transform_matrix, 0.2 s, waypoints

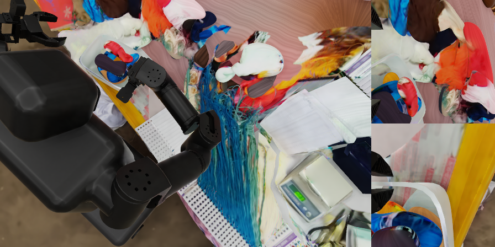R 333 151 75, 13 34 -93, -12 94 33, 18. L 260 444 231, 75 -29 -60, -38 -93 -2, 94. Camera 98 -312 1116, 19 16 -97, 64 -76 0
right matrix: -0.983 -0.124 0.133 0.333 -0.072 0.937 0.342 0.151 -0.167 0.326 -0.930 0.075; gripper: 0.018
left matrix: 0.547 -0.378 0.747 0.260 -0.244 -0.926 -0.290 0.444 0.801 -0.024 -0.598 0.231; gripper: 0.094

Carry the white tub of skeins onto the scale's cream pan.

right matrix: -0.984 -0.123 0.130 0.333 -0.072 0.937 0.340 0.156 -0.164 0.325 -0.931 0.064
